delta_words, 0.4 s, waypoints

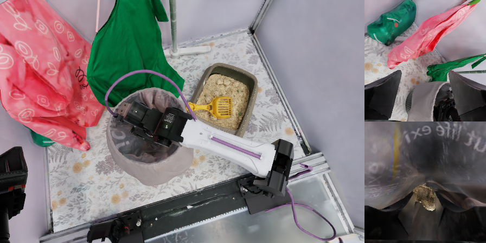R -106 605 129, -44 88 19, 39 0 92, 35. L -349 353 1, -58 30 76, 50 -61 62, 87. Camera 767, 0 96 27, 100 0 0

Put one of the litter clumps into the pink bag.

R right 2 down 2 near 1 tipaway 0 open 13 L right 0 tipaway 0
